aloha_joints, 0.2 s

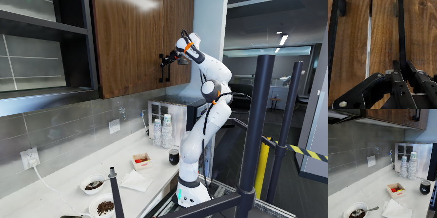R joints 29 -35 -46 -86 -1 113 -30, 438 -301 792, 83 8 -56, -10 100 0, 11. Camera -380 715 771, 60 -76 -25, -79 -62 0
[0.506, -0.617, -0.811, -1.494, -0.014, 1.968, -0.527, 0.13]

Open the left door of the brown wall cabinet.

[0.432, -0.663, -0.749, -1.549, -0.045, 1.974, -0.492, 0.00]
